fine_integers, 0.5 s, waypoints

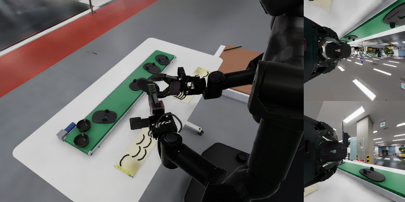R 488 8 140, 86 51 0, 0 0 -100, 80. L 462 15 140, 67 -75 0, 0 0 100, 61. Camera 113 645 799, 33 -62 -72, -88 -47 0
48770,769,13969,-14186,8072,-8051,7986,46166,1490,13986,14972,5732,5690,6050

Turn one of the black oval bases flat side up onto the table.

48789,814,13990,-14188,8081,-8042,6678,46158,1485,13874,14977,5729,5697,7576
